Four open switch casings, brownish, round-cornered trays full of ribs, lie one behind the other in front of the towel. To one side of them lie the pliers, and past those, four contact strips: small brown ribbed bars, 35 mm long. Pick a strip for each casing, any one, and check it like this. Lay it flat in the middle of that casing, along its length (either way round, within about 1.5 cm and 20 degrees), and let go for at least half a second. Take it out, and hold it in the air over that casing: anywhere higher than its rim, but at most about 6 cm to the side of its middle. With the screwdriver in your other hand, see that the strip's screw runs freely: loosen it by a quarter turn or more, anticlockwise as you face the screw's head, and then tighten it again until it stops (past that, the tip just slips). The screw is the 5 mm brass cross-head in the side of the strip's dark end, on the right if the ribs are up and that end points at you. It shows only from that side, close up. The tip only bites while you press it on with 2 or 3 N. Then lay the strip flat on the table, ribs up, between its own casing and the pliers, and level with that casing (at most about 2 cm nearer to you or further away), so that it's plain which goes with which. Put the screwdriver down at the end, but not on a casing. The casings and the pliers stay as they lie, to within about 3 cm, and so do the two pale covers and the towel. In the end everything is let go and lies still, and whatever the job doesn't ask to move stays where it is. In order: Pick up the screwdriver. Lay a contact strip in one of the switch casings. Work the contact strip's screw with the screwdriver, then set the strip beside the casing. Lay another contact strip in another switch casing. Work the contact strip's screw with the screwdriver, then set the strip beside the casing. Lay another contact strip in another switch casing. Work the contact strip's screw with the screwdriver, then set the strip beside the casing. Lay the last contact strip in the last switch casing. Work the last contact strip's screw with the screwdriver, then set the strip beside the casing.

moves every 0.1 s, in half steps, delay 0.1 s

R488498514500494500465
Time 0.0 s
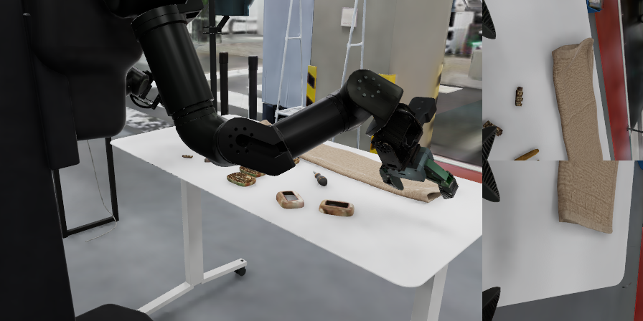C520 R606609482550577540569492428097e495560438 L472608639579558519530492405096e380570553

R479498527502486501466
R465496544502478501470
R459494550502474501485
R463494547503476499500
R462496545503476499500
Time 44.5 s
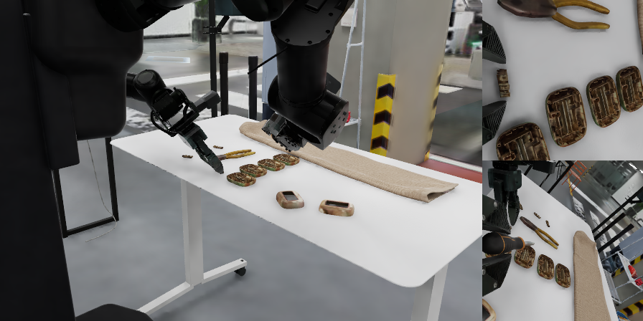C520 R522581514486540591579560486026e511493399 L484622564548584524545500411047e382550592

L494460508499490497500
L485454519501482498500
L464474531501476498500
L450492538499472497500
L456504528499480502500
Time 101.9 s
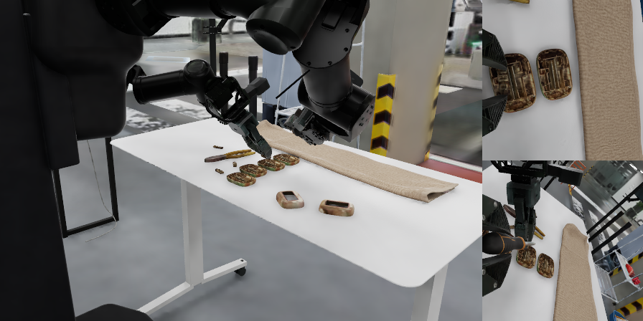C520 R536581525485540591579560487026e516503404 L521616573548582531553500415033e411558574

L517514507
L514512505498498499490e510490510
L512510503e511488512
L505508506
L502512501
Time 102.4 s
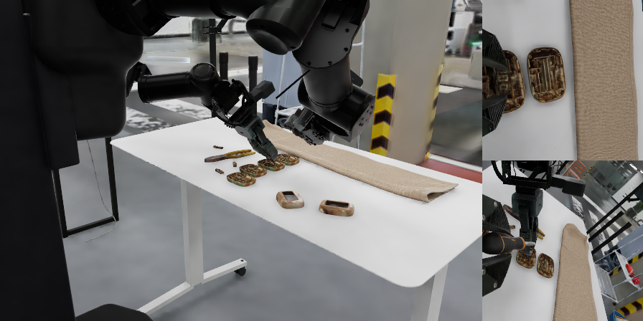C520 R536581525485540591579560487026e516503404 L525618575548582531555499417033e414556575

L500514500500498500490
L498516499
L499514494e502494508
L500510493500500500517e503492509
L500504500502502501517
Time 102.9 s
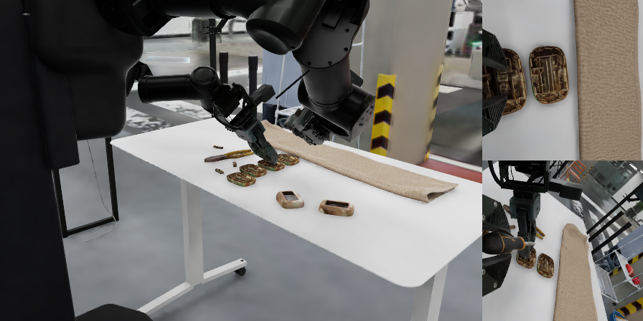C520 R536581525485540591579560487026e516503404 L525621575548582532556499417039e414556575

L500502500502502501513
L500502500500500500505
hold
hold
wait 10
L499500502500500500474
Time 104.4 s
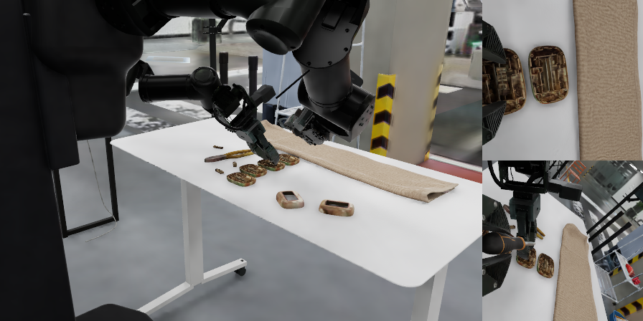C520 R536581525485540591579560487026e516503404 L525621575548582532556499417048e414555576

L499500502500500500474
L500498500500500500480
L501498498500500500490
L501500498500500500490
L501500498500500500490
R498498503 L501488498501502498490
R495498504 L501476498501506498490
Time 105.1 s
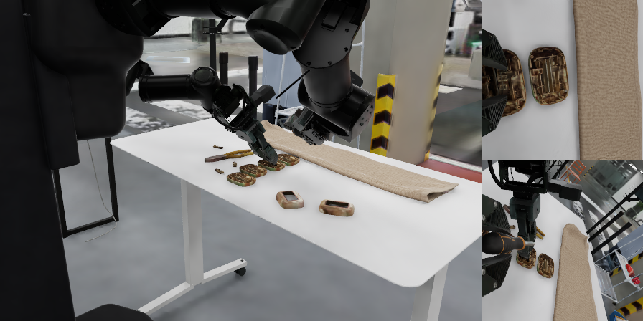C520 R536581525485540590579560486026e516503404 L525620574549582531555499416033e413555578

R488498507 L497468501503516495490
R483498510501502503490 L498460506508524491490
R482498512 L496466507511532488490
R479498510499500504490 L495474504510534485490
R482498509 L492478509511534488490
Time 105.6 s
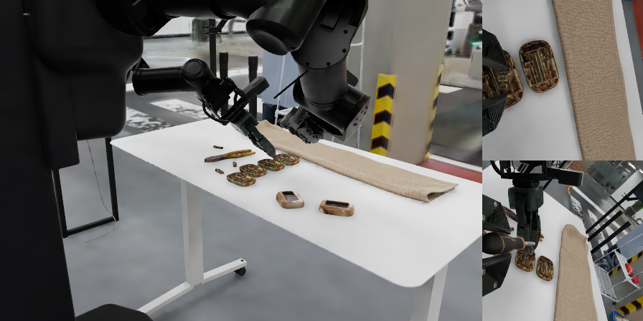C520 R532581528486540591578561486026e516503405 L524613574563575522532501405033e406551586

R480498511499502504490 L493478503511536488490
R480498511 L494476505512534486490
R480498511502502504490 L492478504511534488490
R482500509 L492478504511534488490
R479500510499500504490 L493476507511534488490
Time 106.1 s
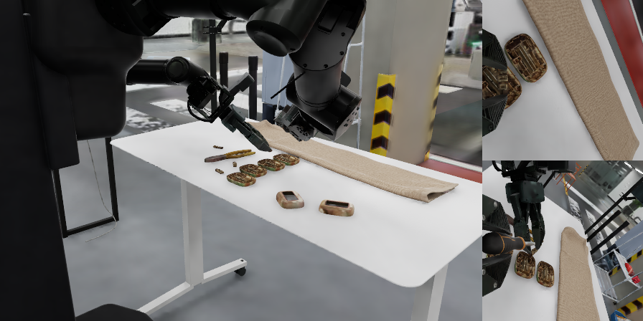C520 R529580530486539591576563484026e516503405 L523608574575566507503506400033e397545595

R479498510499502504490 L492480504512534489490
R480498511 L494478505511534488490
R480498511501500506490 L493478503511534488490
R480498511 L492480509511532488490
R479498510499502504490 L492480504511534488490
